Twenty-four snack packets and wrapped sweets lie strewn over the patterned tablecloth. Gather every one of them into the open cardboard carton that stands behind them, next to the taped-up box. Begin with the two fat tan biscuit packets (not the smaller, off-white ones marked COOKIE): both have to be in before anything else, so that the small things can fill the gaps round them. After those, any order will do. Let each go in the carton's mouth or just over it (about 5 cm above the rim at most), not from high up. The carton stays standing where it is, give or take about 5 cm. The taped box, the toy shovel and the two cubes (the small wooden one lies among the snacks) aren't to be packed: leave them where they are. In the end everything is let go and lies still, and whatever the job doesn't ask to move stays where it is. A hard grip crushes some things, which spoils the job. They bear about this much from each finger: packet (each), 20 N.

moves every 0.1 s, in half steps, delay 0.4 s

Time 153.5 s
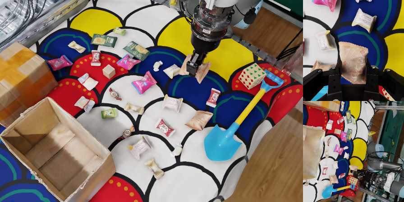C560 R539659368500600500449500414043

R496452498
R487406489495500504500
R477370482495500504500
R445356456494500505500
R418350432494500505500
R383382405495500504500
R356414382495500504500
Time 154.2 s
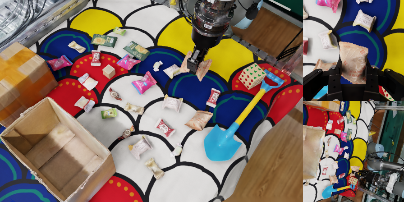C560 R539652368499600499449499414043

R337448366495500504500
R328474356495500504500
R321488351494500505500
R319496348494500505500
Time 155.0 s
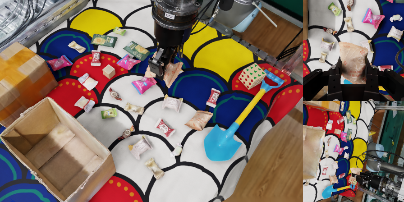C560 R507631341496600494450493414043

R317518349495500504500
R320530349495500504500
R347556372495500504500
R371576391495500504500
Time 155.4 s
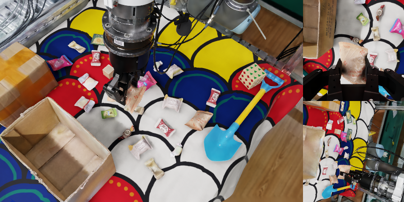C560 R485631323494599491450489414043

R406578423495500504500
R434574444
R461560467497500502540
R477546479498500501540
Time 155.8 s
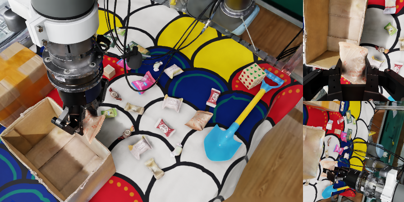C560 R465635306493599489450487415043

R488532491498500501540
R495524496500500500540
R497516500500500500533
R500510500500500500519
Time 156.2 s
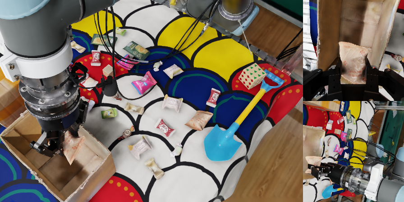C560 R458643300491599487450484415043

R500508500500500500505
R500506500500500500505
hold
hold
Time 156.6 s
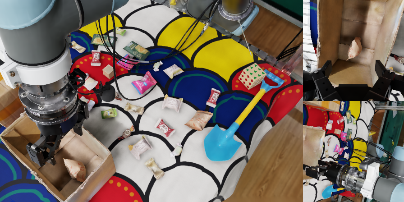C560 R457645299491599486450484415083

hold
hold
hold
hold
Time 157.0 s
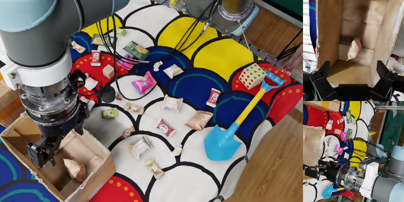C560 R457646299491599486450484415087

R507478502
R515458507502502499500
R542428516503504498500
R565402527503506498500
R609412547504508499500
R646426564503508500500
R677452576503510500500
R697474586503510500500
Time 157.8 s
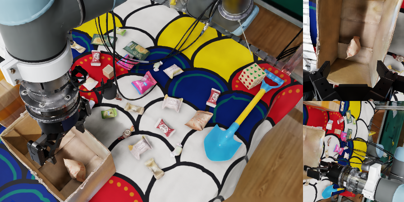C560 R460641300492599487449485415087

R706488592504510499500
R709494592503510500500
R711498595504510499500
R711500595503510500500
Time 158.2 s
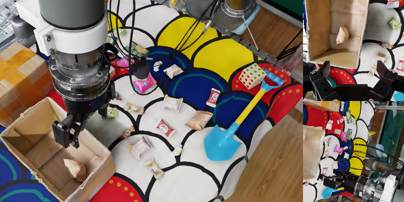C560 R478632308492599489446486417087

R711502595503510500500
R711504595504510499500
R703530591504510499500
R697558589504510499500
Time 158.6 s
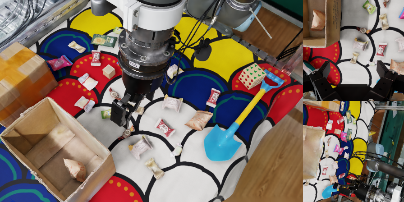C560 R503631319491599491443488419087

R658608573504510499500
R620650556503510500500
R580668538503510500500
R551674525503510500500
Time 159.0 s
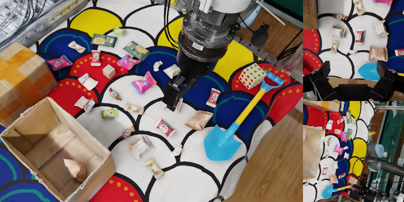C560 R528633330492599493439489421087

R529648516503508500500
R518622511503506500500
R510586507
R505554504
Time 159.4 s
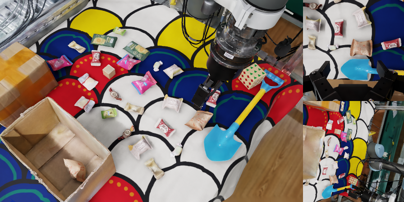C560 R542650336491599494436490424087

R504530502
R501516502
R501508502
R500504500
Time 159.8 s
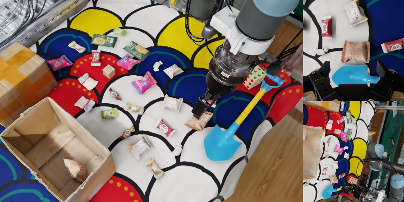C560 R544664337491600495434491425087

hold
hold
hold
hold
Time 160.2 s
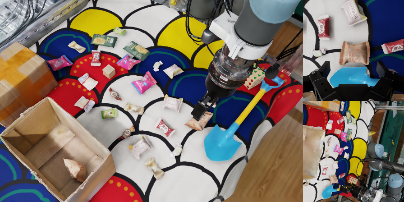C560 R545666337491600496434491425087

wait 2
R500514500500500497500
R500532497502500493500
R500558497505500489500
R502580499507500485500
R502590499507500485500
R502594499507500485500
R501584502505500489500
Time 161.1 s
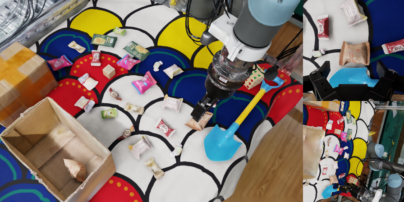C560 R545668337492600496434492425087

R501574502502500493500
R501554502
R501540502
R501524502
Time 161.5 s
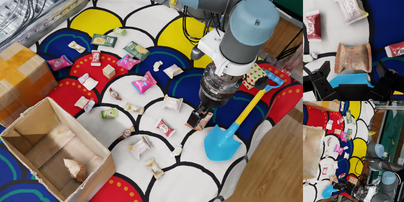C560 R545679337498600499434498425087

R501516502
R500510500500500500490
R500506500500500500490
R500504500500500500490
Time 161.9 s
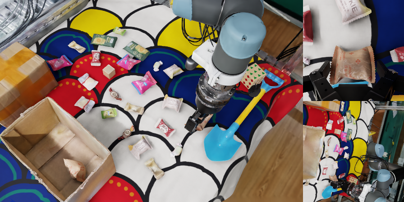C560 R545685337500600500434500425087

hold
R498488501
R498476501
R497444500
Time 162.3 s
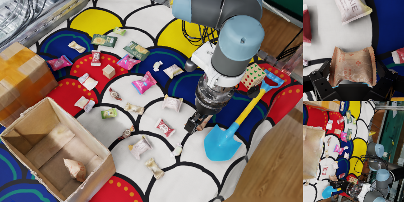C560 R545686336500600500434499425079

R495414496
R492386496
R491366494
R491370494
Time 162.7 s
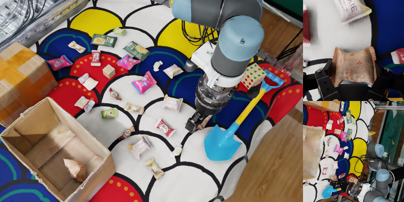C560 R545685337500600500434500425077

R492380496
R493414498
R496442498
R497466500
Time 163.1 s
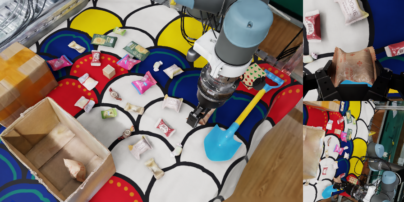C560 R544670336500600500434500425077

R499480498
R499488498
R500492500
R500494500
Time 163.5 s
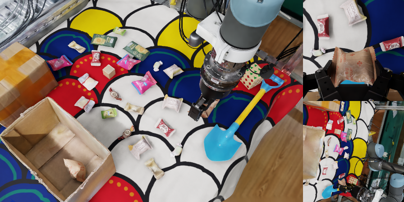C560 R543662336500600500434500425077

hold
hold
hold
hold
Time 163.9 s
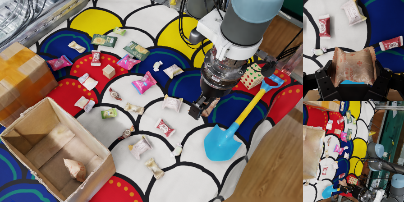C560 R543661336500600500434500425077

hold
R491482494498500501500
R483460490
R460428480495500504500
R442402471495500504500
R405396455494500505500
R375400441494500505500
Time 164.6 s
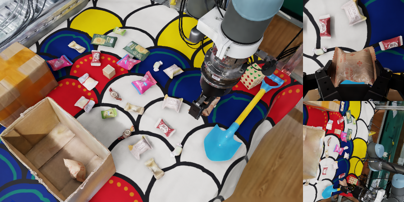C560 R543660336500600499434499425077

R348420428494500505500
R330436421494500505500
R320450416494500505500
R315460413492500503500
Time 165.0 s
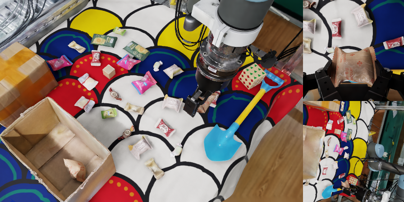C560 R535648331498600497434496425077

R312466412492500503500
R311468411492500503500
R311474411494500505500
R311478411494500505500
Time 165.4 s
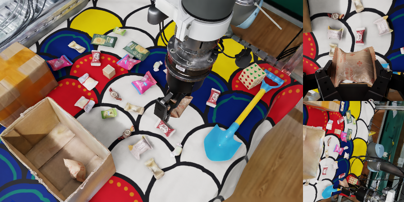C560 R514640322496600494434493425077

R311494411494500505500
R311506411494500505500
R330528421494500505500
R353548432492500503500
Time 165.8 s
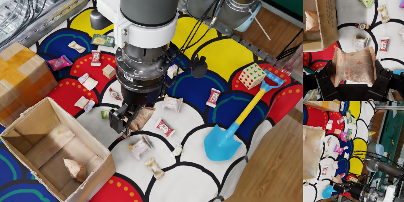C560 R491636311494599490434489426077

R391554449495500504500
R420554462
R451546477497500502510
R472538486498500501511
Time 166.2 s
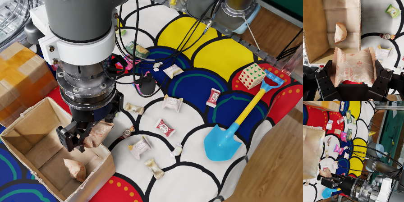C560 R470637300492599488434486426077

R484526492498500501510
R493522498500500500510
R497514500
R500512500
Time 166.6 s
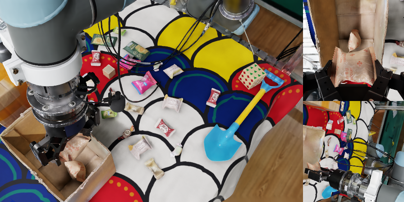C560 R461642296491599485434483426077

R500508500
R500508500
R500506500
hold
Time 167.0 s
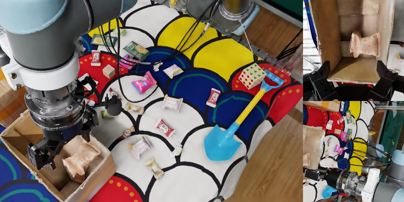C560 R460644296491598485434483426088

hold
hold
hold
hold
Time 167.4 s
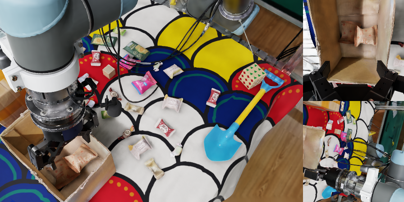C560 R460645296491599485434483426088

R502476509500492500500
R503456515501482502500
R510426545502466506467
R518400571502452509467
R530408619503440510466
R541428661504434512490
R549454695504430512479
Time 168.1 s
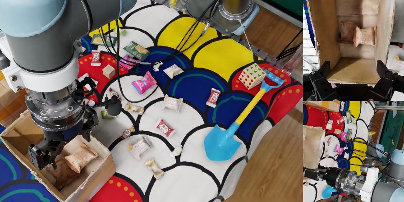C560 R460643297492599486438484423088

R555474713505428514493
R551528698505428514500
R546580677505428514500
R535638628505428514500
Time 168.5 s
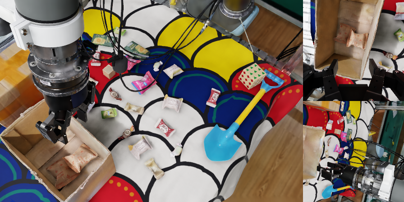C560 R464633312491598485459483410054

R524680587505428514500
R516688553505428514500
R511686532505428514500
R507654520505438511500
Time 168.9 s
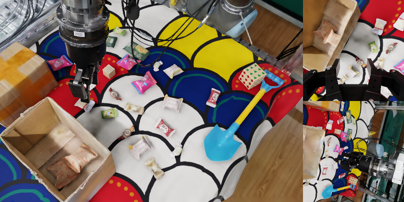C560 R469637335490598484489483402055

R505624511504450509500
R503584508505466506500
R502552503502480503500
R501528502501488502500
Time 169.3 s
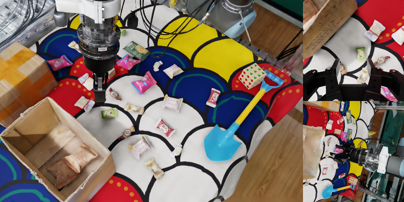C560 R471660341490598483520486403055

R500514500
R500506500
hold
hold
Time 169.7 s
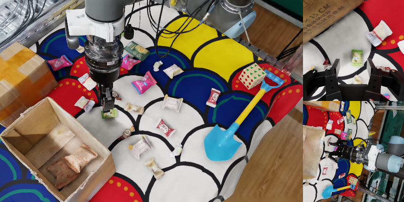C560 R471669342490598484533488406055

hold
hold
R501520502508502494500
R501540502517502490500
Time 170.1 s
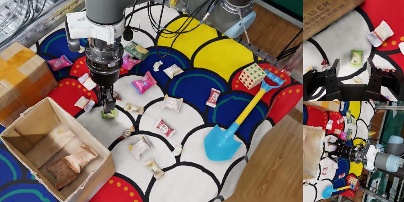C560 R471670342490598484535488407055

R502566503527502483500
R501582502535500480500
R501584502529500482500
R501580502521500487500
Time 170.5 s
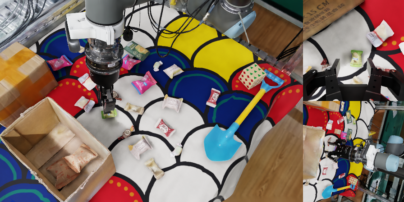C560 R472672342491598485534489407055

R501560502512500493500
R500542500506500498500
R500524500502500499479
R500514500502500499479
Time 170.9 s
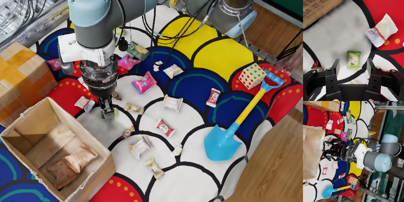C560 R472683343499600498534498406055

R500508500502500499473
R500504500500500500473
R500502500500500500484
R500500500500500500494
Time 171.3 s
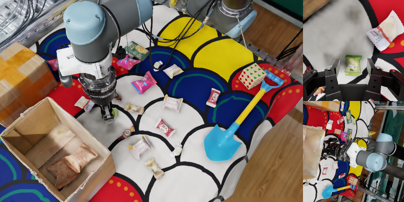C560 R472686342500600500534500406055

R499486498
R500474500
R499442498498500501500
R498412497495500504500
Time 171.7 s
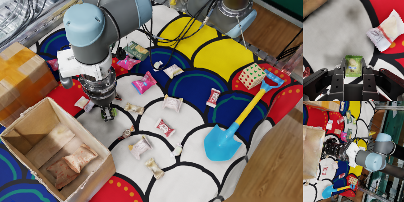C560 R472687342500600500534500406028

R496372495490500507500
R495342494485500511500
R493330490482500513500
R491326487481500514500
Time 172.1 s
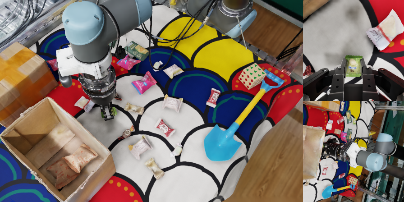C560 R472683342500600500534500406028

R491348487482500513500
R491370487485500511500
R493408490490500507500
R495440494494500505500
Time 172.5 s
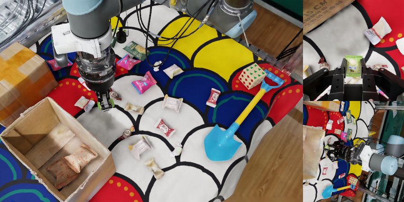C560 R471665342496600494534496406028

R498466497
R499480498
R500488500
R500492500
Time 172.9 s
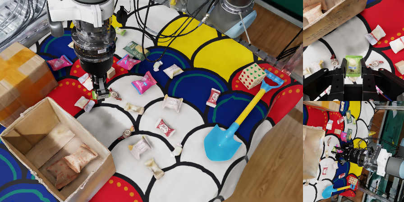C560 R470651340492599488534492406028

R500494500
hold
hold
hold
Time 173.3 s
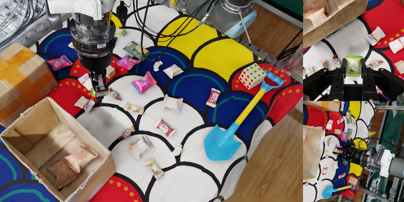C560 R470649340492599488534491406028

hold
hold
R493486490
R486468478
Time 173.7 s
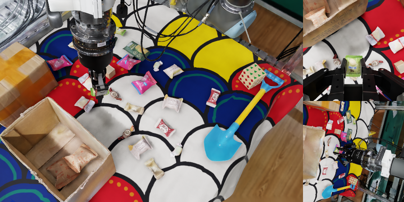C560 R470649340491599487534491406028

R471444457
R460424435
R440424408
R424430382
R412458363
R404486352
R413518365
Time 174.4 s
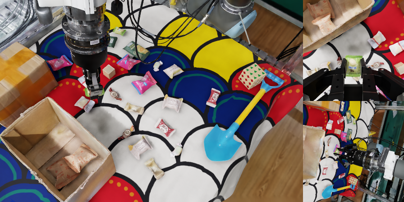C560 R466641334491599487534491406028

R424542380
R444550410
R460552435
R475544459502500499539
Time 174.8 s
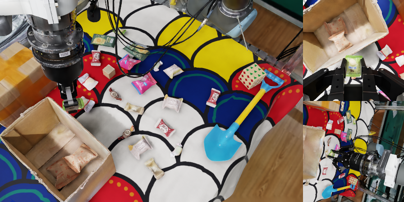C560 R455636318491599487534491406028

R485538476501500502539
R492526486501500502539
R495518494500500500539
R499514498502500499527
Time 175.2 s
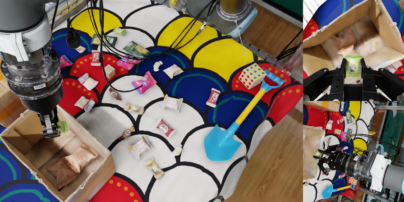C560 R449641308492599487534491406028

R499512498502500499513
R500510500
R500508500
R500504500
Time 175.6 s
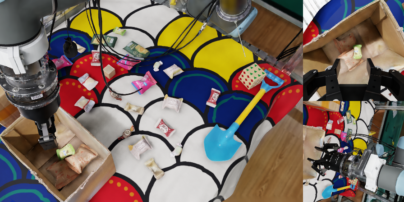C560 R448643306491599487534491406067

hold
hold
hold
hold
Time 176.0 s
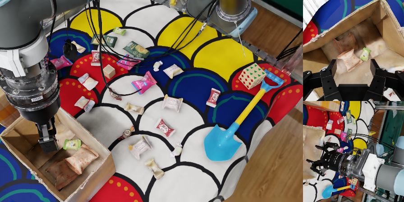C560 R448644306492599488534492406066

hold
R501482512497510500500
R503466525496518498500
R508448561494534495500
R513436595491548492500
R517452639490558490500
R523472674489564488500
R525516690489566488500
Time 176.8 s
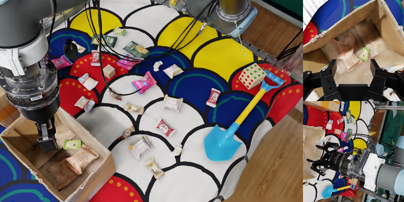C560 R448643308491599488530491405066

R525552697489568488500
R524604671489568485500
R522644645489570485500
R517662604489570485500
